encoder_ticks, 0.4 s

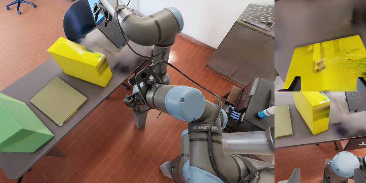R joints 51 -54 -110 -75 63 32, -103 150 376, -7 66 -75, 98 17 6, 88. L joints 4 -96 -78 -108 124 68, -46 746 297, -52 -22 -82, 37 -93 1, 88. Camera -232 -96 881, 23 41 -88, 87 -49 0
2631,1434,795,1197,2767,2417,88,2093,952,1160,823,3458,2826,88

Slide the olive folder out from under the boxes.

2770,1338,876,1264,2711,2442,88,2093,952,1161,823,3459,2826,88
